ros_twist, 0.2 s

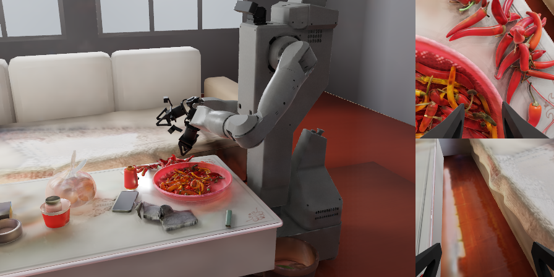R 458 -390 184, 88 -24 -42, -26 -96 0, 89. L 411 -86 117, 18 -34 -92, -64 -75 15, 37. Camera 969 1758 886, -32 -88 -34, -94 34 0

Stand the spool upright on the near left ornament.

right_twist: {linear: {x: 0.000, y: 0.000, z: 0.000}, angular: {x: 0.00, y: 0.00, z: 0.00}}
right_gripper: {position: 0.089}
left_twist: {linear: {x: 0.120, y: 0.046, z: 0.037}, angular: {x: -0.01, y: -0.02, z: 0.12}}
left_gripper: {position: 0.038}
